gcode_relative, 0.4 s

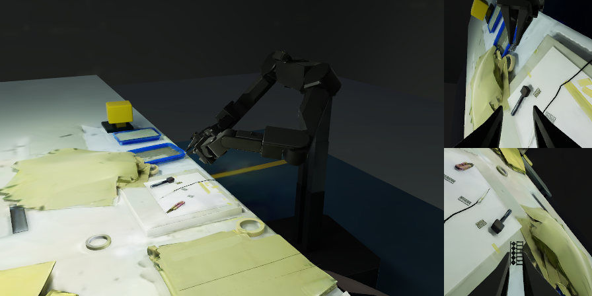R 515 -82 137, 85 46 -25, 50 -57 65, 14. L 521 99 188, 21 -85 -48, -59 28 -76, 35. Camera 1006 1677 819, -33 -88 -34, -94 35 0

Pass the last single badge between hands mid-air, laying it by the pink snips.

T1 G91 G1 X-10.6 Y30.5 Z6.0 A-5.0 B-4.3 C9.5 S8.1
T2 G91 G1 X-1.6 Y-38.0 Z-3.8 A2.2 B-2.5 C-5.1 S32.3
